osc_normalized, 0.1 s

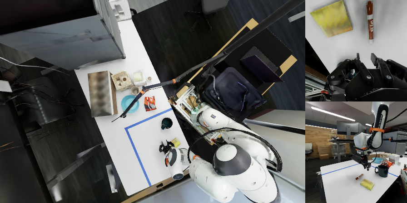R 56 384 82, 31 -12 -94, 42 91 3, 40. Camera 377 223 1081, 3 -2 -100, -70 -71 0

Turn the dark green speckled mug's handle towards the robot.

[0.071, -0.054, 0.023, 0.026, 0.019, -0.079, 0.10]
